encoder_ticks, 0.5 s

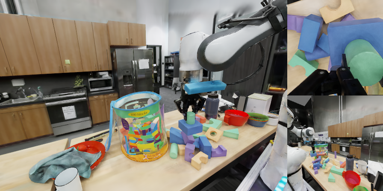R joints 11 -35 22 -155 12 121 50, 299 188 222, -1 -3 -100, 46 89 -3, 35. Camera 16 621 469, 80 -54 -27, -57 -82 -6
2173,1654,2295,290,2182,3424,2616,35

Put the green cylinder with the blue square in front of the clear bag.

2190,1782,2404,356,2209,3504,2735,0
